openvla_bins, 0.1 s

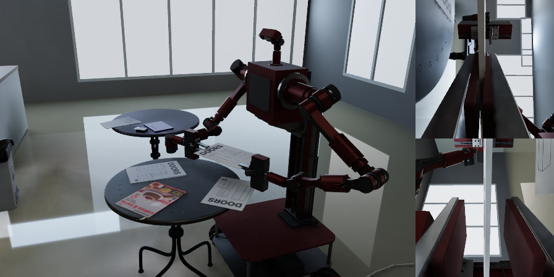R -8 55 1986, 75 21 -62, 1 94 34, 21. L 165 132 1779, -70 -24 67, 0 -94 -35, 2. Camera 873, 0 -94 -34

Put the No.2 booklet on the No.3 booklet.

128 128 129 129 128 128 0 128 128 128 128 128 128 0
